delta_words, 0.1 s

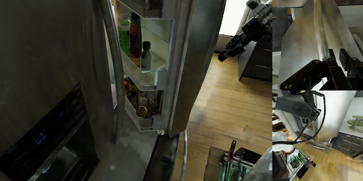R 331 412 639, -54 84 7, -33 -13 -94, 16. Camera 1066, 0 68 74, 100 0 0

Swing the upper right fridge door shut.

R right 6 down 37 away 19 tipaway 8 ccw 10 tipleft 7 close 1
